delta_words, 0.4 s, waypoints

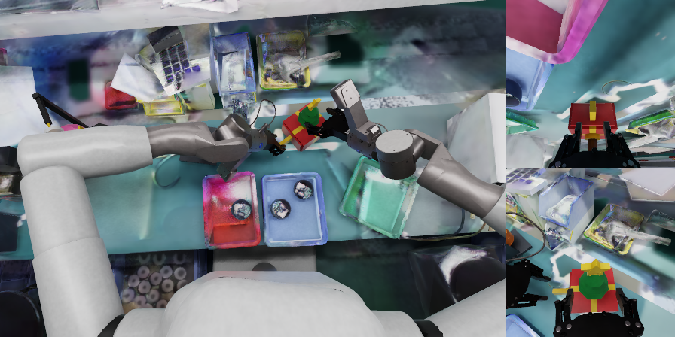R 159 701 336, -44 65 62, 82 0 58, 70. L 47 773 295, 43 85 29, -60 2 80, 35. Camera 855, -3 96 27, 100 4 0

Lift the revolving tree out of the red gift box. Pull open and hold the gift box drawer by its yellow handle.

R right 0 L right 4 down 3 away 3 tipleft 2 close 1
